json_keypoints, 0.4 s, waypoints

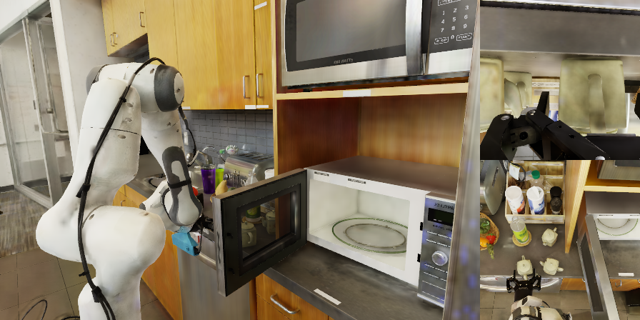R 548 221 42, 92 -12 -38, 13 99 0, 86. Camera -231 -559 504, 74 65 -19, 65 -76 -4
{"arm": {"points": [437.3, 235.4, 87.4, 540.7, 168.5, 42.2, 554.3, 273.3, 41.9]}}

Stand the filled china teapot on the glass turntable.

{"arm": {"points": [436.9, 235.1, 88.7, 540.3, 168.0, 43.5, 554.1, 273.6, 43.6]}}
